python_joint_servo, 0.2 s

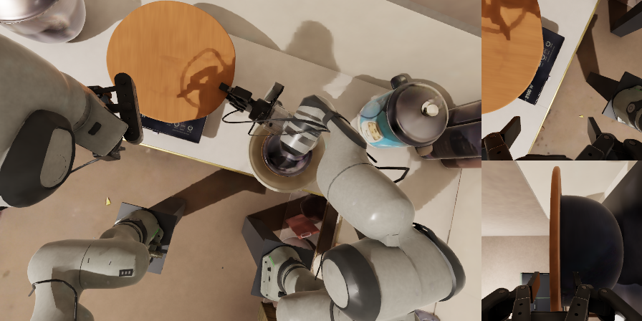R joints 16 27 6 -121 118 108 -64, 556 131 236, 22 97 0, -1 0 -100, 50. L joints 12 -43 -6 -143 -4 100 73, 325 332 382, 0 0 -100, -91 -42 0, 88. Camera 290 83 932, 9 -10 -99, 27 -96 12
right.servo_j([0.273, 0.480, 0.102, -2.105, 2.062, 1.888, -1.122])
right.gripper.move(0.050)
left.servo_j([0.215, -0.755, -0.108, -2.487, -0.062, 1.744, 1.271])
left.gripper.move(0.088)

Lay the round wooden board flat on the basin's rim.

right.servo_j([0.272, 0.477, 0.104, -2.108, 2.069, 1.890, -1.124])
right.gripper.move(0.010)
